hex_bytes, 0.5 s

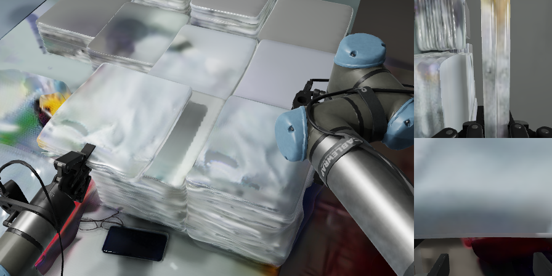R 252 735 544, 0 100 0, 41 0 91, 87. L -244 691 548, 36 0 93, 0 -100 -1, 21. Camera 971, 0 76 65, 100 0 0

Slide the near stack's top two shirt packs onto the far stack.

92E7F286380080080000A800800800800800800FEB
